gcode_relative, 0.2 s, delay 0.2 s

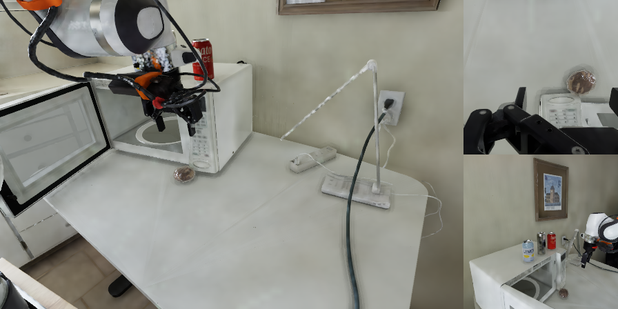R 468 22 236, 13 2 -99, -10 100 1, 88. Camera 10 -386 504, 76 42 -49, 46 -89 -5

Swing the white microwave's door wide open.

G91 G1 X0.0 Y0.0 Z0.0 A0.0 B0.0 C0.0 S88.6
